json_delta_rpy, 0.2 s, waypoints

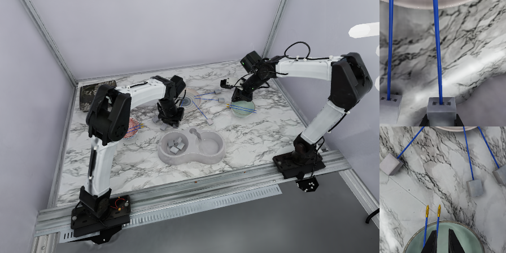R 317 -227 107, 28 36 -89, 89 -44 10, 12. L 291 63 47, 0 -16 -99, -48 -86 14, 23. Camera -263 151 768, 58 -16 -80, -27 -96 0

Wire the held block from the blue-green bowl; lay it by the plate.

{"right": {"position": {"x": -10.7, "y": -13.1, "z": -16.1}, "rotation": {"roll": -2.0, "pitch": 5.2, "yaw": -5.5}, "grip": 0.12}, "left": {"position": {"x": 4.2, "y": -1.4, "z": -20.6}, "rotation": {"roll": 1.6, "pitch": -0.2, "yaw": 1.3}, "grip": 0.10}}
